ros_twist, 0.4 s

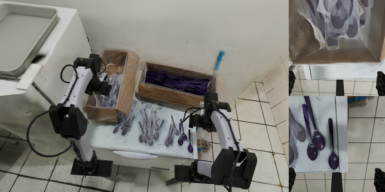R 222 -289 163, 4 -1 -100, -12 -99 0, 92. L 347 261 239, 3 1 -100, -9 -100 -1, 93. Camera -97 2 984, 52 2 -86, 6 -100 1

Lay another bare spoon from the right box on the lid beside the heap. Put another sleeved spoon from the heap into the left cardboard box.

finished: true
